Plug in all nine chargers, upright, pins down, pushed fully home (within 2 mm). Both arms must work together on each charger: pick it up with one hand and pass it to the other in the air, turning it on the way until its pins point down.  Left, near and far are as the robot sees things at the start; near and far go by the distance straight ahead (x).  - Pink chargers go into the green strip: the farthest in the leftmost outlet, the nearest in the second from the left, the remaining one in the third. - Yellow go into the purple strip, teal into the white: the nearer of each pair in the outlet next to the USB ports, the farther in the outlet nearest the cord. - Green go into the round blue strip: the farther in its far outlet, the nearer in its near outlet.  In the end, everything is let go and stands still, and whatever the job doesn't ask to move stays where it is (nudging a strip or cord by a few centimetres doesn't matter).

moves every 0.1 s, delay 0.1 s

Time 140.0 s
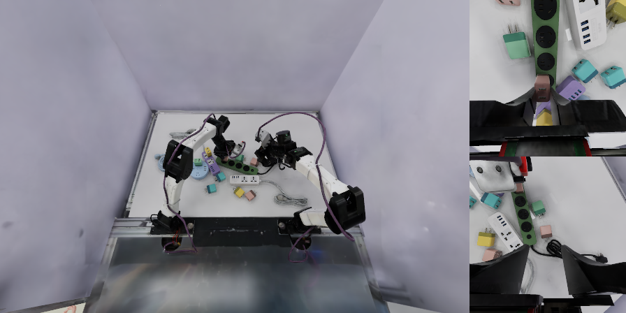C559 R534697374443565551557486581063 L488721384539591483464499407027

L500499501500500500525
hold
hold
L500498501
L501497501
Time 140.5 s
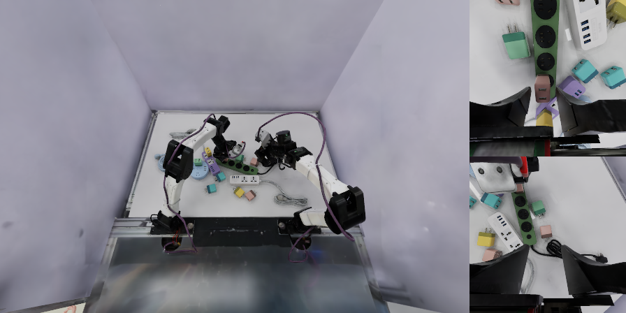C559 R534697374443565551557486581063 L488722384539591483464498407052

L501491501
L501485501
L500475500
L499469499
L495461494499499499500
L492457489498498498500
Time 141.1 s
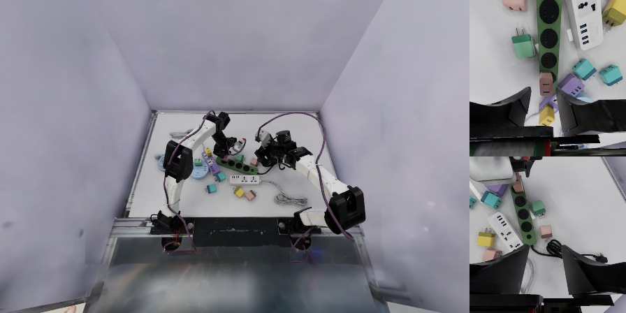C559 R534697374443565551557486581063 L489713386540590486464501407052

L491461485497498498500
R493505504498497498494 L487461475497495494500
R486510507497494497494 L483457468498493488500
R482514509495492496500 L480456463498491485500
R475521508493488494500 L481457463499489481518
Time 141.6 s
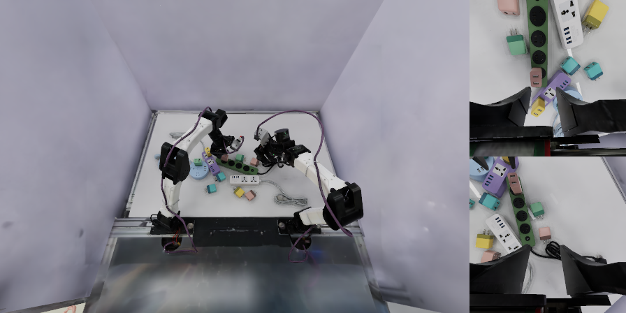C559 R532699378443567549556487582058 L483705377543589482467496406052

R470524509492484494500 L485464465500488480518
R471521505492484494500 L489475469499490482513
R470525504490483494500 L492478472499491482500
R469526502489482493500 L494479476500491482500
R471522501490483494500 L496482479500492484500
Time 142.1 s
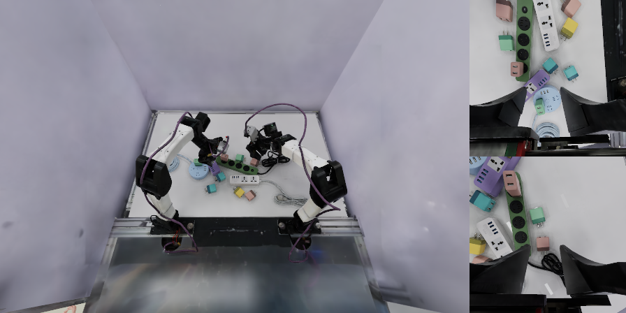C559 R522706387443574536543490590058 L475697365558580486477500403070

R473525497490483494500 L499484486500494488500
R479524492490485494500 L504486494501497491500
R479520493491486495500 L506491497500498493500
R482518491491487496500 L504493497500498494500
R487519487492489497500 L503493497500498495500
